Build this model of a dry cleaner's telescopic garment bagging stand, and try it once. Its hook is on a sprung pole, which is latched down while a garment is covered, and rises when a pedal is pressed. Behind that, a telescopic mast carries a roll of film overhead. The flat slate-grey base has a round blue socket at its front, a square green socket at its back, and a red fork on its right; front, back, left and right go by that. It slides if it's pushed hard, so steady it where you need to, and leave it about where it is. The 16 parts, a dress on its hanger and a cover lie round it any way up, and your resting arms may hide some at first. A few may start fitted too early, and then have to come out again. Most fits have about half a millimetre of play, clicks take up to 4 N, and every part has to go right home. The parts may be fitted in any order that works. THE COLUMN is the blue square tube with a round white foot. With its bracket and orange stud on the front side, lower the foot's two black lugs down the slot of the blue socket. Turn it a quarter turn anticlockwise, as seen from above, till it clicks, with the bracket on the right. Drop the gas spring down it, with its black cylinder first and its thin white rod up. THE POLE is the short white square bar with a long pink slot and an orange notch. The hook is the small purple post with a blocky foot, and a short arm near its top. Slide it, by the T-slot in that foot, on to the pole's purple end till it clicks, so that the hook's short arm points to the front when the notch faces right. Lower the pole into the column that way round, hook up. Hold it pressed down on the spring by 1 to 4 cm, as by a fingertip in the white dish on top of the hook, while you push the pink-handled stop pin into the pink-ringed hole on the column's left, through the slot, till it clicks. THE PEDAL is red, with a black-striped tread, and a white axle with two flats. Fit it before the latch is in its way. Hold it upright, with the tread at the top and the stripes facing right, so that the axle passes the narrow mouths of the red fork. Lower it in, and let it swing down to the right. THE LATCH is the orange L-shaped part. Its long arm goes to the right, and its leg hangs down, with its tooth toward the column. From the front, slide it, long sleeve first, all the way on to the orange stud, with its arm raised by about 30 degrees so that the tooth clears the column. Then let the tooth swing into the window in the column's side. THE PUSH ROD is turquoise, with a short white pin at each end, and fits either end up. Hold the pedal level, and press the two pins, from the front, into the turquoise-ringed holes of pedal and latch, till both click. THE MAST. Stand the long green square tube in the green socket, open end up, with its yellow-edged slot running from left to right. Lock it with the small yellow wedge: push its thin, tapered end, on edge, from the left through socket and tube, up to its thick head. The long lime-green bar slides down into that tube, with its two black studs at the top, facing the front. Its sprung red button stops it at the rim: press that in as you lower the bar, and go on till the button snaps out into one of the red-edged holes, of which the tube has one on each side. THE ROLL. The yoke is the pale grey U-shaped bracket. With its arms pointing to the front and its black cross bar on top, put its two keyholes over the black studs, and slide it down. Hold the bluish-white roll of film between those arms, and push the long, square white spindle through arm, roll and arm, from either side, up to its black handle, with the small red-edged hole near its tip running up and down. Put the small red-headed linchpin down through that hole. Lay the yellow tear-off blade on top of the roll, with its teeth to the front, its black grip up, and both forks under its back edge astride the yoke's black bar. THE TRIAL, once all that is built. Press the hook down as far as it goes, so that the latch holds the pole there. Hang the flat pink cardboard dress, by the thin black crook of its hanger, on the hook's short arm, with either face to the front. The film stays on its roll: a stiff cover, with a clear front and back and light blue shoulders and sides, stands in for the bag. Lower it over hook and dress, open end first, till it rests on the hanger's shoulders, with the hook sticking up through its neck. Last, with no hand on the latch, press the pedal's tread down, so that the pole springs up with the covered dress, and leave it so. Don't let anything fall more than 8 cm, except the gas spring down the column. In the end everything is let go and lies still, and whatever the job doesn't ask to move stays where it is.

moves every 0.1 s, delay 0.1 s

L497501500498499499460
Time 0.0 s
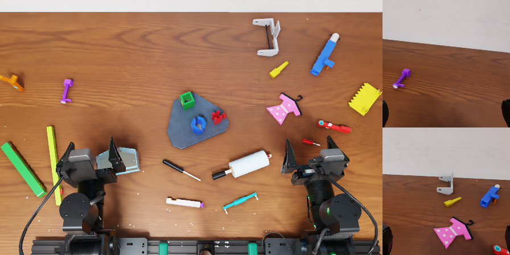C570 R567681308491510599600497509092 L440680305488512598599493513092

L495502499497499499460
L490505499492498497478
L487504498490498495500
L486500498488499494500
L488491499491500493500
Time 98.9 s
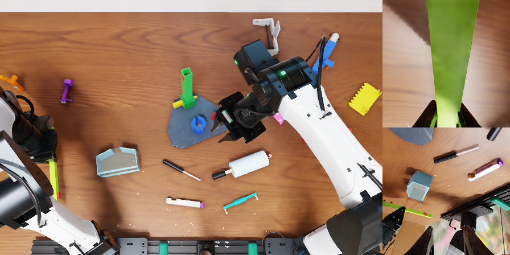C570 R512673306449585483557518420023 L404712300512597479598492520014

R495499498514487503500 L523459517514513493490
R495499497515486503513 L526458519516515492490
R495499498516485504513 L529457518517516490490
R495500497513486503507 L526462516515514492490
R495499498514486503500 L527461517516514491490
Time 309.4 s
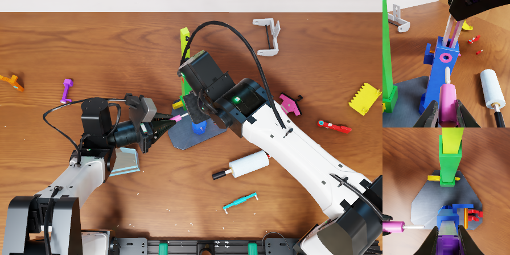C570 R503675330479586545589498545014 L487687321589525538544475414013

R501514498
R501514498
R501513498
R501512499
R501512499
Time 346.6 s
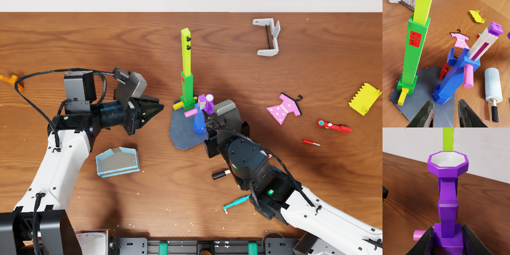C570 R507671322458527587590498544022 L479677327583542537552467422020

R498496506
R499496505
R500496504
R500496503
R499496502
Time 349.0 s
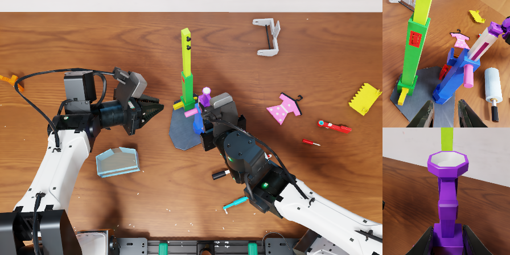C570 R506670326459525587590498543022 L479677327583542537552467422020

R499502499
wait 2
R498501498
R497502497499499500490
R497502498
R498502499
R498502499
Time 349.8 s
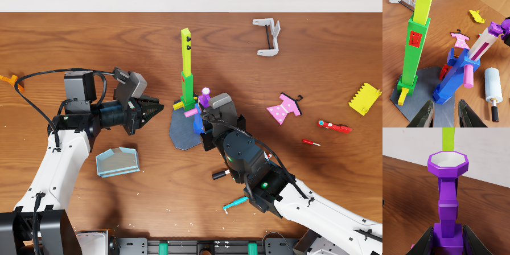C570 R505670326459526587590497544022 L479677327583542537552467422020

R498501499
R498500499
R498500499
R498500499
R498500499
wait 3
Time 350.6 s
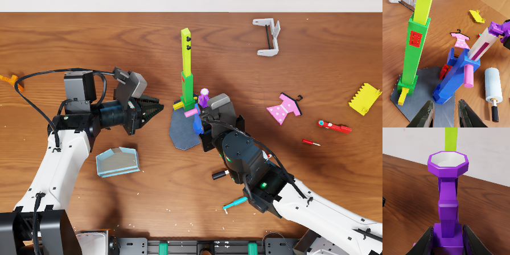C570 R505670325458526587590497544022 L479677327583542537552467422020

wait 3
R502500501
R503499502
R503499502
R503498502
R502498501
R501498501
R501498501
R501498500
R501498500
R501498500
R502498501
R502498501
R502498501
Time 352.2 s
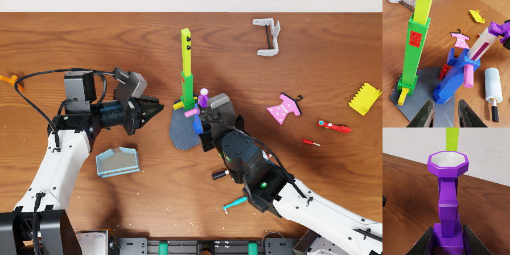C570 R505670325458527587589497545022 L479677327583542537552467422020

R501498500
R501498500
hold
hold
hold
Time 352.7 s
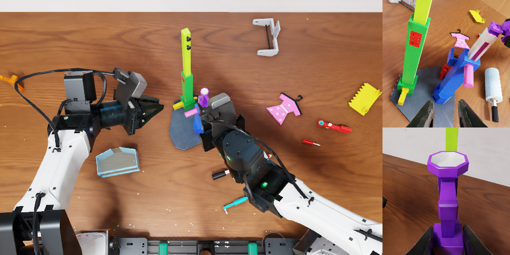C570 R505670325457526587589497545022 L479677327583542537552467422020

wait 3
R500500502
R500500503
R499500504
R498500504
R498501503
R498503503
R497504503
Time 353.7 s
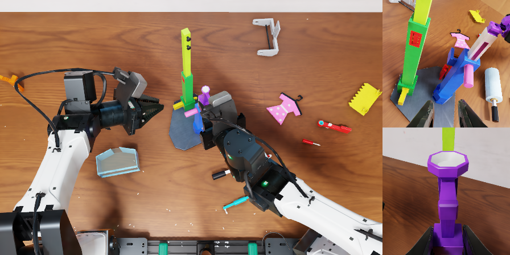C570 R505669326458525587590497544022 L479677327583542537552467422020

R497504502
R497504502
R498504501
R498502501
hold
hold
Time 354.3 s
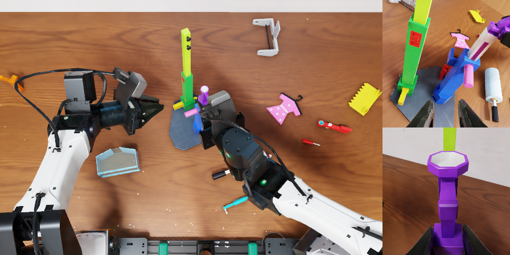C570 R505670327458526587590497544022 L479677327583542537552467422020

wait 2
R499500501
R499500502
R498500504
R497500506
R497500505
R497501505
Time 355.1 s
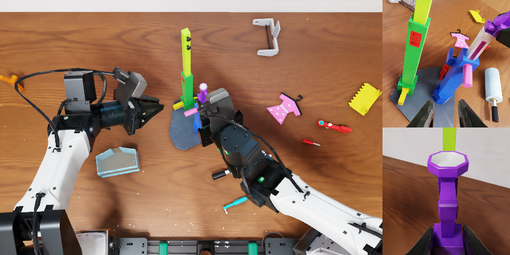C570 R504670328458526587590498544022 L479677327583542537552467422020

R497501506
R498501505
R499501504
R499501503
R499500502
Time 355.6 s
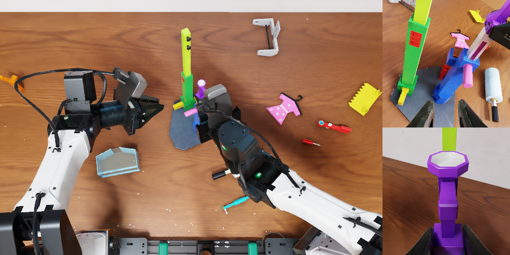C570 R503670331458526587590498544022 L479677327583542537552467422020

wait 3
R499500502
R499500502
R499500503
R498500503
R498500503
R499501502
R500500502
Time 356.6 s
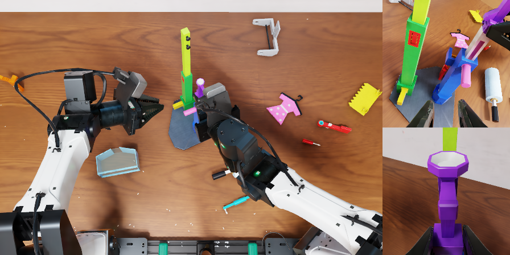C570 R502670331458526587590498544022 L479677327583542537552467422020

R500501502
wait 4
R500500501500500500514
R500499500500500500512
R500500500500500500510
hold
R501502499
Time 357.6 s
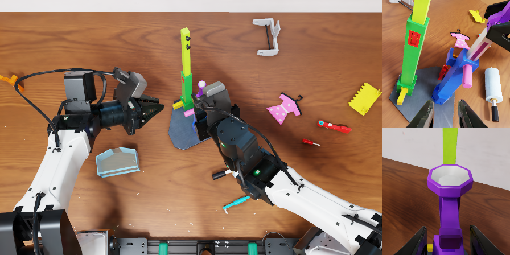C570 R502669332458526587590498544033 L479677327583542537552467422020

R501502499
R501502499
R501502499
R501502499
R501502499
R501502498
R501502498
R501502499
R500502499
R500502498
R500502498
R500502499
R501502499
R500502499
R500502499
R500501499
R500501499
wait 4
R500498496
R500497492
R507494484
R512491476500501501500
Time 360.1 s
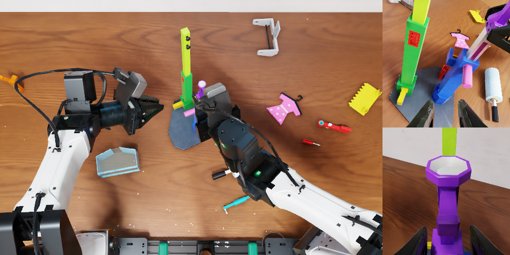C570 R503670330458527587590498544033 L479677327583542537552467422020

R521492476497504504500
R527495481495507507500
R531502491491511511500
R533508498488514513500
R535511502486516515500
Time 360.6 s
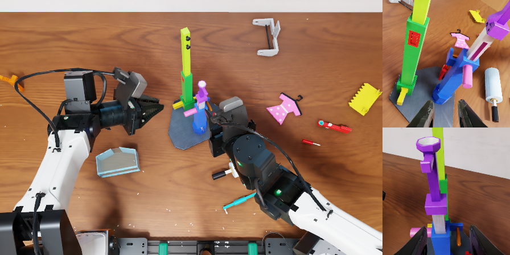C570 R511669321460531586591503541033 L479677327583542537552467422020

R538512504485517517500
R538511504485517519500
R537511504485517519500
R535512503485516520500
R534512503484516520500
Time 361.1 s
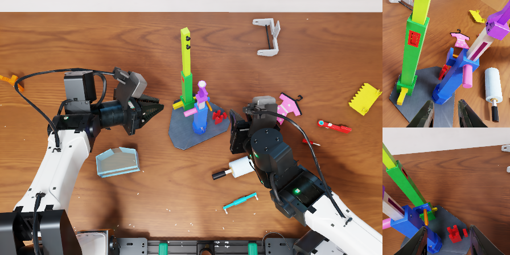C570 R527675323473544586595524518033 L479677327583542537552467422020

R533513502484515520500
R532511502485515520500
R531508503486515520500
R530506503486515520500
R529504504487515520500
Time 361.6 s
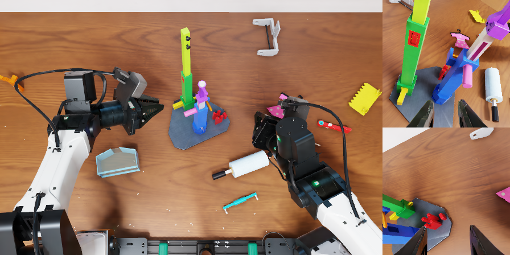C570 R543684323482560578590542489033 L479677327583542537552467422020

R528500506488514520500
R528500507488514520500
R528502507488514519500
R527502507488514519500
R528502508488514518500
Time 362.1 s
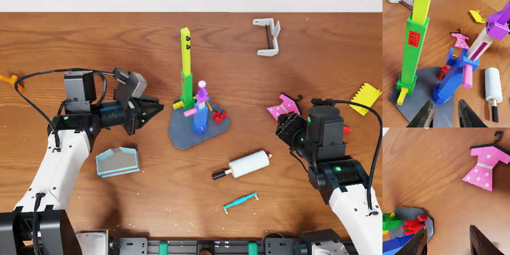C570 R558690322486573567575552459033 L479677327583542537552467422020

R529502508488513518500
R529502508488513518500
R529502508488513518500
R529502509489514517500
R531503510489514517500
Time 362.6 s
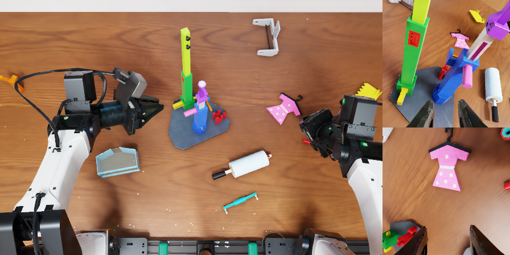C570 R573696322483583553553553434033 L479677327583542537552467422020

R532504509489514516500
R533504509488514516500
R533504509488515515500
R534504510489515515500
R535505509489515515500
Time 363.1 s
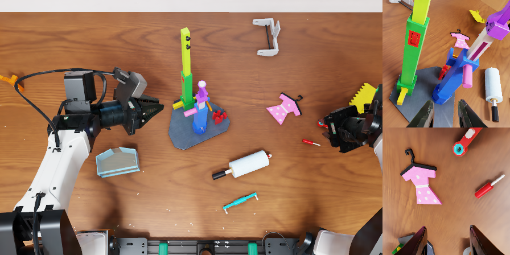C570 R586701323475589537528544414033 L479677327583542537552467422020

R536506509488515515500
R537507509488516514500
R537508509488516514500
R538508508488516513500
R537509508488516513500
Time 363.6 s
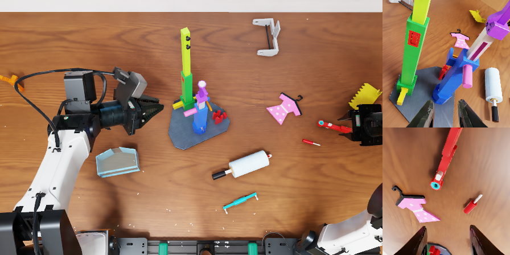C570 R600705324464590524503527404033 L479677327583542537552467422020

R534508508490515512500
R527506507492512509500
R523505506493511508500
R520504506494509507500
R518504506495509506500
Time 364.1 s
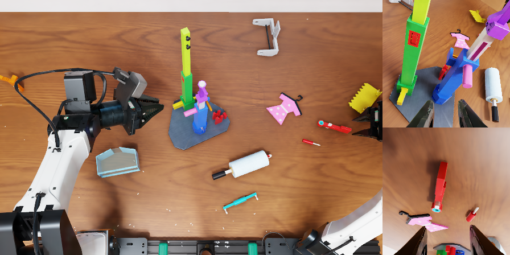C570 R611709325456588516486511402033 L479677327583542537552467422020

R516504504495508505500
R514503504496507505500
R512503504497506504500
R512504503497506504500
R512504502496506504500
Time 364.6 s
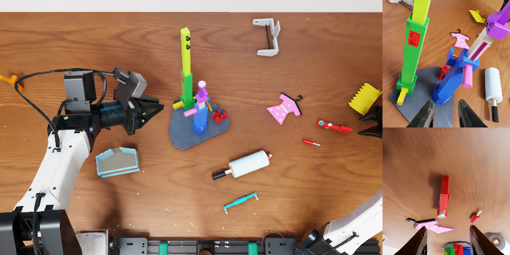C570 R615710326452587514480505402033 L479677327583542537552467422020

R513504502496507504500
R510503502497506503500
R507502502498505502500
R505501502499504502500
R505501502499503502500
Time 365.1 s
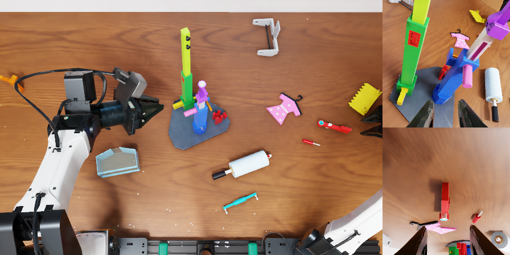C570 R617711326451586513477501403033 L479677327583542537552467422020

R505502502499503502500
R505502502499503501500
R504502501
R502501501
hold
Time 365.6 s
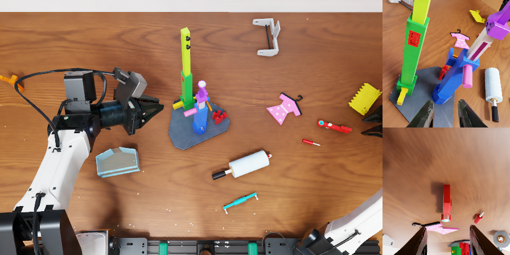C570 R618711326450586513475500403033 L479677327583542537552467422020

hold
hold
R497503501
R495506502
R491512503499501499500
R487519503498501498500
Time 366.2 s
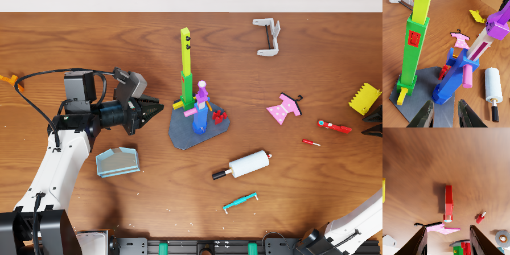C570 R618712327451586514473500404033 L479677327583542537552467422020

R483521500497501499500
R481518500
R484511499
R487508499
R488508500
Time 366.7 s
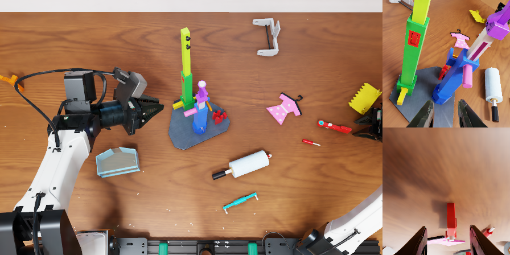C570 R616719328452586515470499405033 L479677327583542537552467422020

R488508500
R488506499
R489506499
R488507500
R488508500
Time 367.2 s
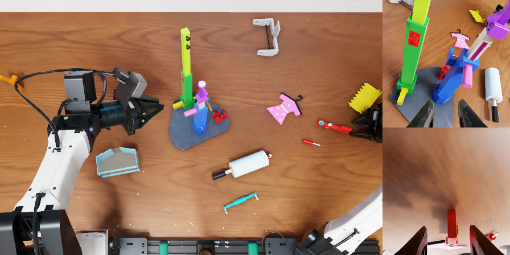C570 R615721328452587515469500405033 L479677327583542537552467422020

R487508499
R489507498
R489505498
R490504498
R490504498
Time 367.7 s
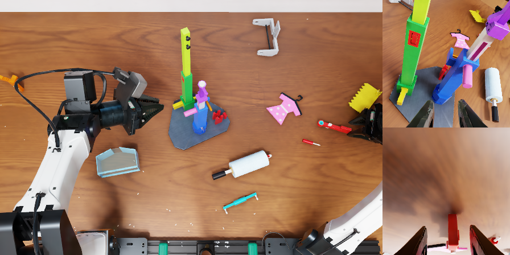C570 R614722328452587515469500405033 L479677327583542537552467422020

R491504498
R491503498
R493502499
R497500499
hold
hold
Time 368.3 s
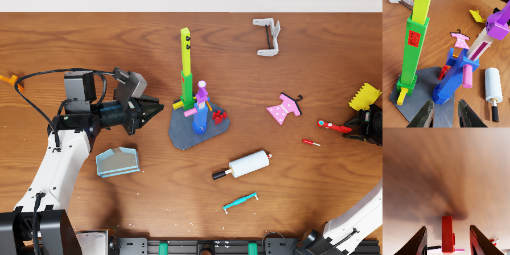C570 R611724328451586513471498404033 L479677327583542537552467422020

R501498500
R501498500
R501498500
R501497501
R501497501
R501497501
R501497501
R501497501
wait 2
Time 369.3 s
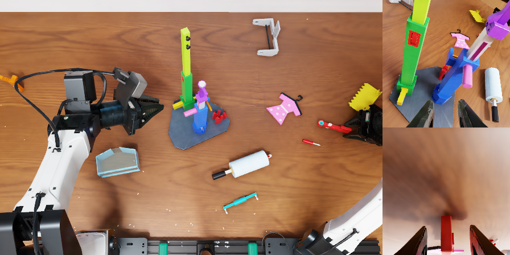C570 R611724328452587513471498404033 L479677327583542537552467422020

R500500501500500500467
R500500501500500500467
R500500501500500500490
R501500501500500500494
R500500501500500500494
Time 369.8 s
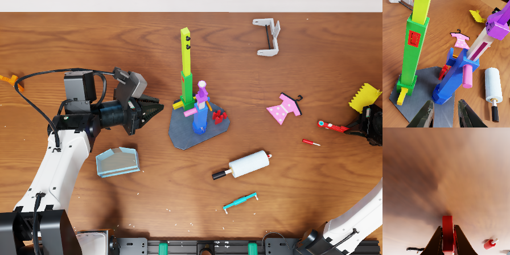C570 R611724328452587513471498404007 L479677327583542537552467422020

R501500501501500500494
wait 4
R500496500 L501505501499501501500
R500493500 L503509501498503503500
R498484501501499499494 L507520503495507506500
R495474502502498499494 L511527506495511509500
R489469504506494495494 L513531509497514511500
R484469506510490492494 L513534509498516512500
R475475503512486490494 L513533509499516512500
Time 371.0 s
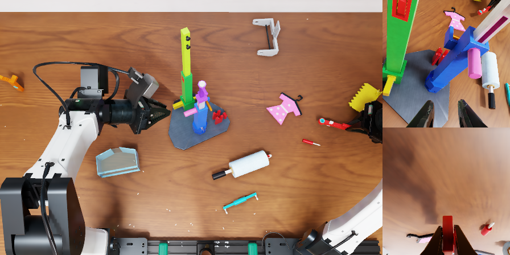C570 R609716328454588515474502403007 L484688327583552521546459422020

R470484499512484489494 L512532510499515512500
R468490497511483488494 L508524508501512510500
R468491496511483488494 L505517507502510508500
R469491496511483488494 L502509505503506505500
R470491496511483487494 L501504505503504503500
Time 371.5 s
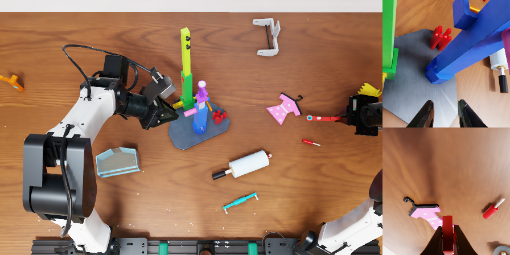C570 R596706331466590526499528404007 L488699329578563505538460417020

R470492496511483487494 L500502503502502501500
R470493496511483487494 L500501503
R470494496511484487494 L500501502
R471495496511484486494 L500501502
R471496495511484486494 L500501502
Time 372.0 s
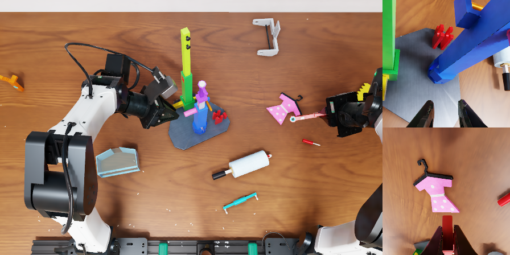C570 R584701332473589538524544414007 L488699329577563505537461416020

R472497496510484486494
R473498496510484486494
R474498497511484485494
R474499496511485485494
R474499497511485484494
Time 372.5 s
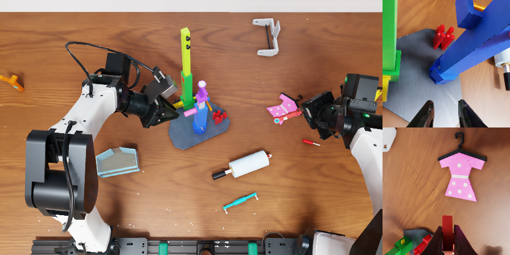C570 R570695333478583551550555433007 L488699330577563505537462415020

R474500497511485484494
R475501498511485484494
R476502497511486483494
R476502498511486483494
R477502498511486483494
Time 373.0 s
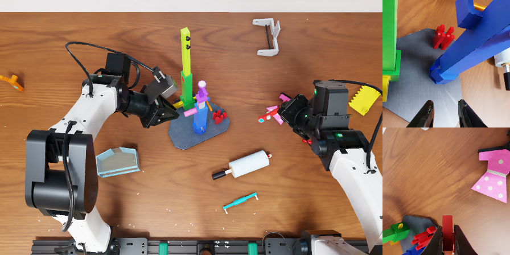C570 R556691333479574564572556459007 L488699330577563505537462415020

R478502499511486483494
R478503498512486482494
R477504499512486482494
R477505498512486482494
R477505499512486481494
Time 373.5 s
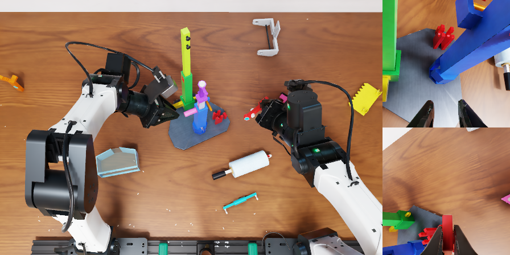C570 R543688334475563574587548488007 L488699330577563505537462415020

R478506499512487481494
R479507500512487482494
R480510499510488482494
R481514499509488481494
R480516499509488481494
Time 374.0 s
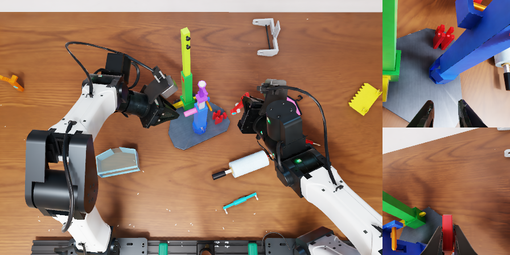C570 R531684335469550581593533516007 L488699330577563505537462415020

R481516500509489482494
R481517499508489482494
R483517499508489483494
R490517499505493486494
R492520499503494487494
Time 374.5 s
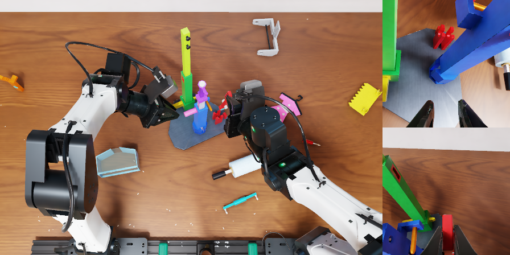C570 R521683335462541583593514535007 L488699330577563505537462415020

R492520499503495488494
R492520499503495489494
R496523498501496491494
R499525498499498493494
R500527498498499494494
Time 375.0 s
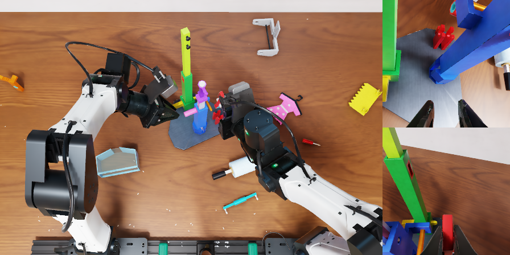C570 R517684335459537584590504543007 L488699330577563505537462415020

R500525498497499494494
R501524497497500495494
R502523498497500496494
R502522498497500496494
R503521498497500496494
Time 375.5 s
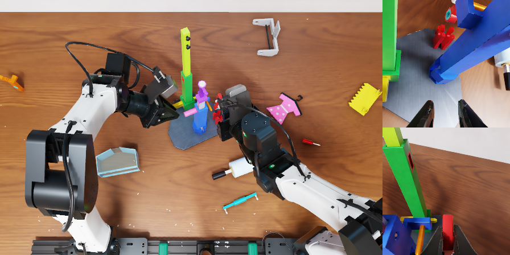C570 R516687335459537583590501544007 L488699330577563505537462415020

R503517497497501496494
R503517497497501497494
R503516498497501497494
R503517498497501497494
R503513498497501497494
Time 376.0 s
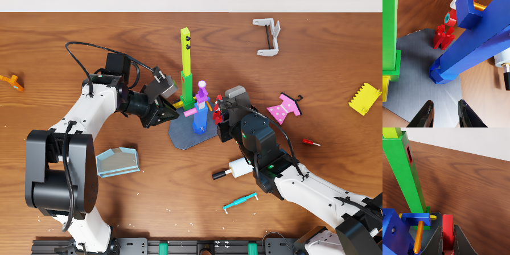C570 R516689335459538583590501544007 L488699330577563505537462415020

R502508499
R501503500
R500502500
hold
hold
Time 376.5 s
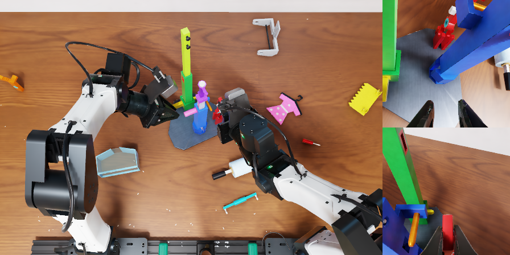C570 R517691335461540583590500543007 L488699330577563505537462415020

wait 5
R500499500
R500500501
R500502500
R500503499
R500503499
R500503498
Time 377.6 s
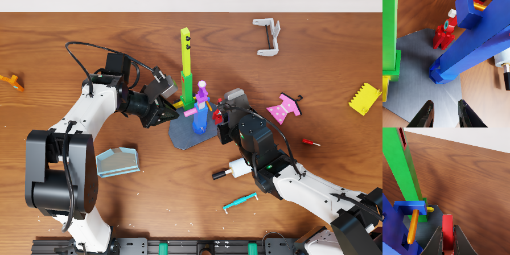C570 R517692335461541582590500543007 L488699330577563505537462415020

R501504498
R501503498
R501502499
R501502499
R501502499
